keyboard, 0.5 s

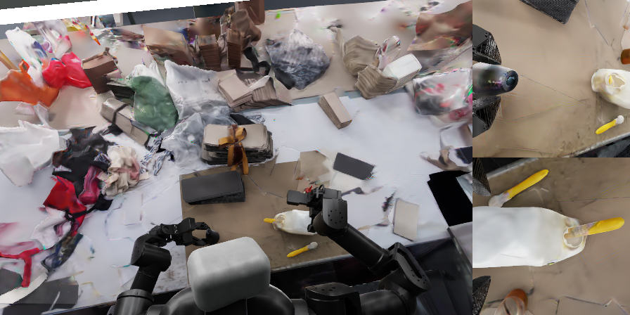R 314 1090 308, 0 100 0, 17 0 99, 92. L -117 1168 255, 69 71 15, 21 0 -98, 39. Camera 1247, 0 88 48, 100 0 0

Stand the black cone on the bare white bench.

R> x1 L> r81 x18
